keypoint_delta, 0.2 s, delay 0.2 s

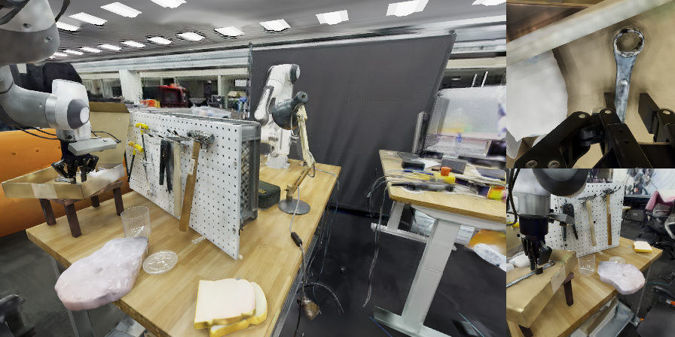R -626 296 713, -18 98 7, -36 0 -93, 29. Camera 464, 1 30 95, 100 -3 0

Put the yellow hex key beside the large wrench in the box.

R501458500499501496503501504
